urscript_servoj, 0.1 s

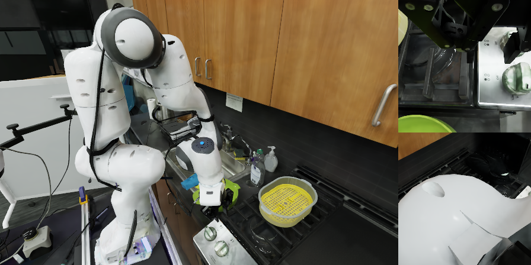R joints 49 -3 -49 -171 81 184 3, 287 -87 286, 19 -1 -98, -98 -11 -19, 43. Camera -5 -503 912, 41 79 -46, 88 -48 -4
servoj([0.8613, -0.0440, -0.8533, -2.9877, 1.4173, 3.2032, 0.0444])
rq_move(133)

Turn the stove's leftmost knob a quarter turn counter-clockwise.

servoj([0.6703, -0.0990, -0.6702, -3.0464, 1.2086, 3.2104, 0.2806])
rq_move(134)
